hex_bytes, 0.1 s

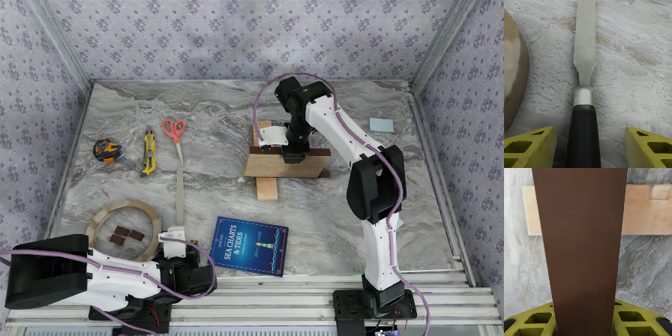R 102 844 518, -13 99 -1, -5 0 100, 22. L -192 954 298, -6 61 79, 99 -4 11, 44. Camera 971, 0 87 49, 100 0 0

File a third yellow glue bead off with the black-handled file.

800800800800800800FFF8008008008057FE805852
